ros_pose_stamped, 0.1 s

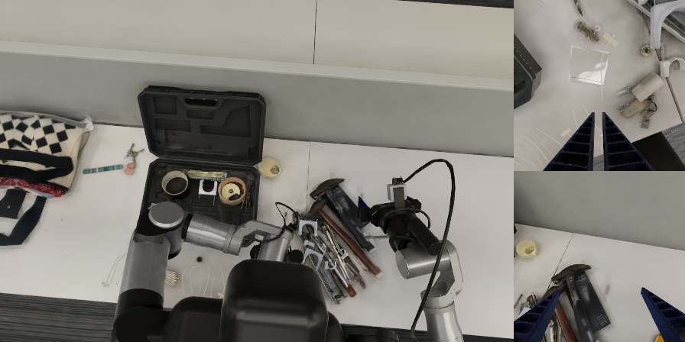R 427 -319 204, 75 22 -62, 26 -97 -3, 103. L 222 -29 71, 5 -2 -100, -49 -87 -1, 12. Camera 49 2 1355, 35 2 -94, 8 -100 1
right_pose: {position: {x: 0.4272, y: -0.3190, z: 0.2035}, orientation: {x: -0.893, y: -0.111, z: -0.429, w: 0.071}}
right_gripper: {position: 0.1034}
left_pose: {position: {x: 0.2217, y: -0.0287, z: 0.0709}, orientation: {x: 0.967, y: -0.252, z: 0.028, w: 0.004}}
left_gripper: {position: 0.0117}

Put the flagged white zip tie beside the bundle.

left_pose: {position: {x: 0.2196, y: -0.0290, z: 0.0598}, orientation: {x: 0.967, y: -0.253, z: 0.026, w: 0.003}}
